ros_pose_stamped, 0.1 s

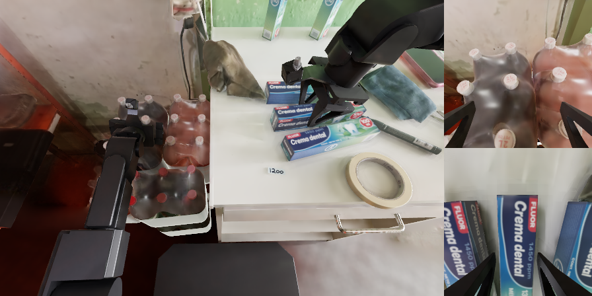R 482 -157 31, -4 21 -98, 99 14 -1, 48. L 609 272 -172, 84 9 -53, 1 -99 -15, 99. Base. Camera 218 25 341, 51 -1 -86, -1 -100 1
right_pose: {position: {x: 0.4816, y: -0.1568, z: 0.0314}, orientation: {x: -0.652, y: -0.751, z: -0.066, w: 0.082}}
right_gripper: {position: 0.0481}
left_pose: {position: {x: 0.6093, y: 0.2724, z: -0.1716}, orientation: {x: -0.875, y: 0.031, z: -0.478, w: 0.067}}
left_gripper: {position: 0.0991}
base: {forward: 0.0000, left: 0.0000, turn_left: 0.000}

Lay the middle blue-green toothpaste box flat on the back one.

right_pose: {position: {x: 0.4821, y: -0.1571, z: 0.0308}, orientation: {x: -0.652, y: -0.751, z: -0.066, w: 0.080}}
right_gripper: {position: 0.0435}
left_pose: {position: {x: 0.6092, y: 0.2724, z: -0.1717}, orientation: {x: -0.876, y: 0.031, z: -0.477, w: 0.067}}
left_gripper: {position: 0.0990}
base: {forward: 0.0000, left: 0.0000, turn_left: -0.001}
